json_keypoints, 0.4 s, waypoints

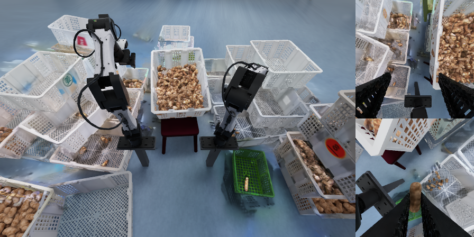R 184 -301 425, 10 32 -94, 78 -62 -13, 21. L 276 275 619, 47 -2 -88, 1 -100 2, 94. Camera -404 7 1039, 62 -1 -78, 0 -100 1
{"right": {"points": [172.5, -338.8, 538.1, 168.1, -288.1, 427.4, 200.3, -313.5, 422.2]}, "left": {"points": [220.2, 276.8, 725.6, 276.6, 217.8, 620.8, 275.5, 331.8, 618.0]}}

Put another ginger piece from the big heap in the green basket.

{"right": {"points": [90.0, -412.4, 418.7, 98.6, -365.3, 307.1, 118.9, -395.2, 302.1]}, "left": {"points": [220.1, 276.9, 725.7, 276.6, 217.9, 620.9, 275.4, 331.8, 618.1]}}
